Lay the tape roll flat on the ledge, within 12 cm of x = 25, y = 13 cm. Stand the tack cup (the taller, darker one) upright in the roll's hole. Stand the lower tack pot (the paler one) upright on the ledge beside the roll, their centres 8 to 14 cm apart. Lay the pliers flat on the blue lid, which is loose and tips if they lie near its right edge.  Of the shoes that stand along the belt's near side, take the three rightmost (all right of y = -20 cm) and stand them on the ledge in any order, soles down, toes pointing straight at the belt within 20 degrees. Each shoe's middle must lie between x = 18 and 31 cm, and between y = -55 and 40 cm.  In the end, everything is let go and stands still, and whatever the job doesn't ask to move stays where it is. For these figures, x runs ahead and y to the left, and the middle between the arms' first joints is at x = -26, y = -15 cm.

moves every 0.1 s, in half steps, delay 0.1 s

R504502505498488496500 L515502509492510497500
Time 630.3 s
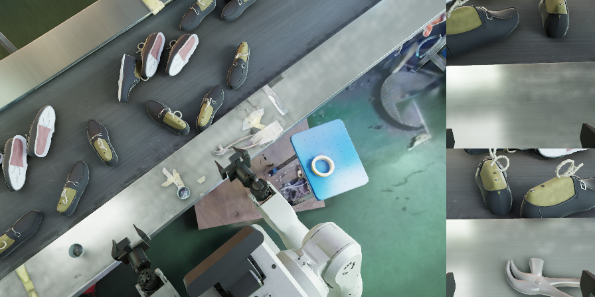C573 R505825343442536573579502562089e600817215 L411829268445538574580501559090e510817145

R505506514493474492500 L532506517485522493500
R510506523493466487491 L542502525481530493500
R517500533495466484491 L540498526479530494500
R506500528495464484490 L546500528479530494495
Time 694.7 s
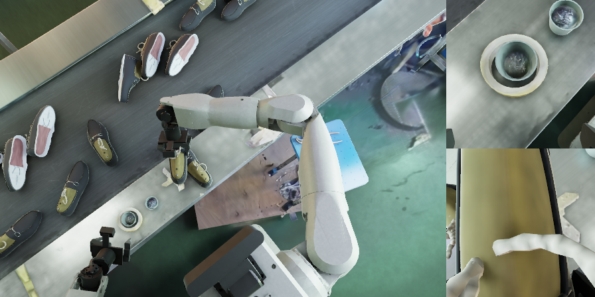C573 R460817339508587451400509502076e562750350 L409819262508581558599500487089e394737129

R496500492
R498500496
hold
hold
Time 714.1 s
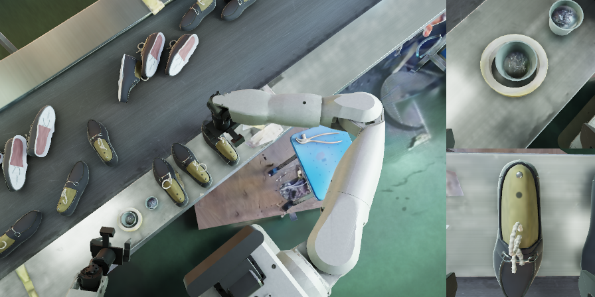C573 R507807356508599489421499438087e608739346 L409819262508581558599500487090e394737129

R513492500
R503500502
hold
hold
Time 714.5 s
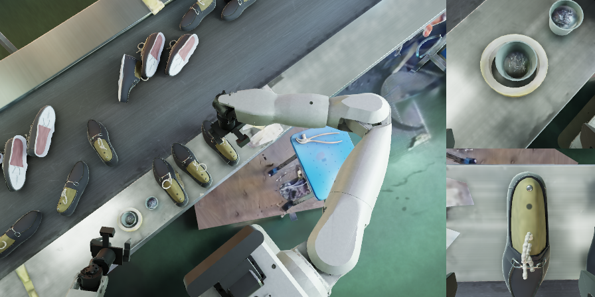C573 R510805355508599488421499439087e612738345 L409819262508581558599500487090e394737129

hold
hold
hold
hold
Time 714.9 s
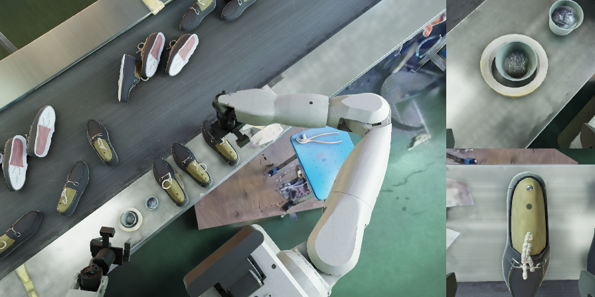C573 R510805355508599488421500439087e612738345 L409819262508581558599500487090e394737129

hold
hold
hold
hold
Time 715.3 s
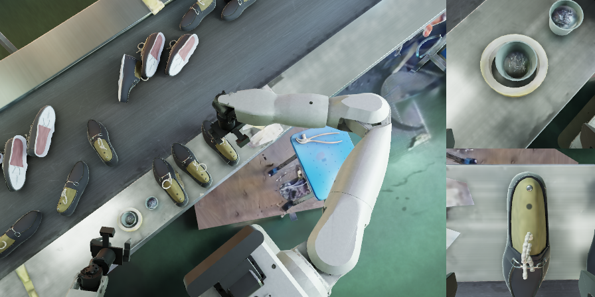C573 R510805355508599488421500439087e612738345 L409819262508581558599500487090e394737129

hold
hold
hold
hold
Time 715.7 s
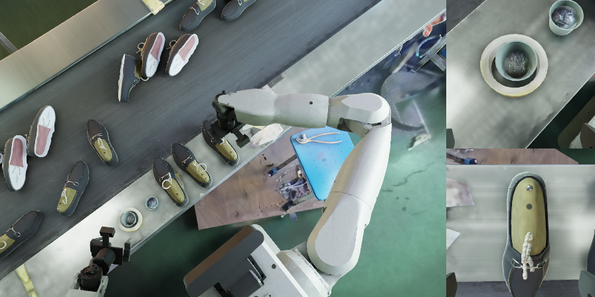C573 R510805355509599488421500439087e612738345 L409819262508581558599500487090e394737129

done
